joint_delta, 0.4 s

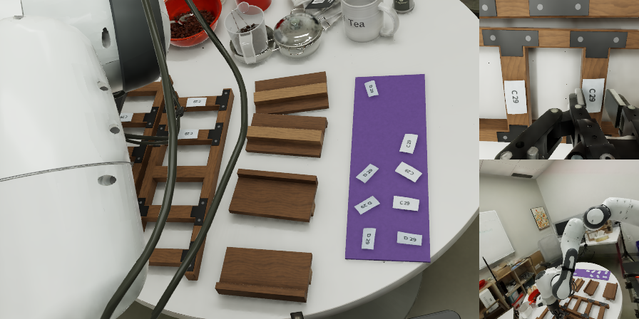R joints -4 56 20 -91 -27 143 -42, 655 165 45, 0 0 -100, -95 31 0, 28. Camera -84 -175 853, 61 10 -79, -15 -96 -23

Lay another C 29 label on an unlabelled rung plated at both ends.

R499510503527504483489505
